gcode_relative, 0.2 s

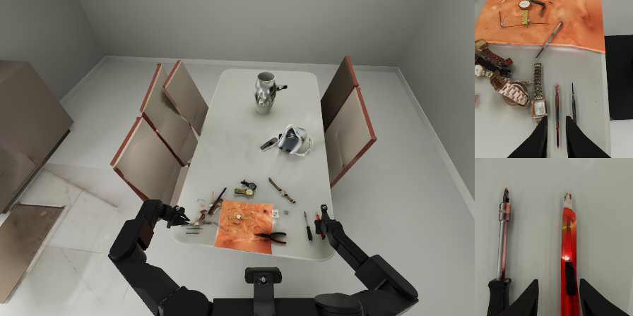R 450 -346 30, 45 3 -89, 4 -100 -1, 35. L 455 340 83, -1 -73 -68, -100 3 -1, 16. Camera -53 43 1200, 64 3 -77, 1 -100 -3

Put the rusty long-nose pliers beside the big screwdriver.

T1 G91 G1 X-3.4 Y20.2 Z12.1 A0.1 B-0.3 C6.9 S36.8
T2 G91 G1 X0.0 Y0.0 Z0.0 A0.0 B0.0 C0.0 S16.7
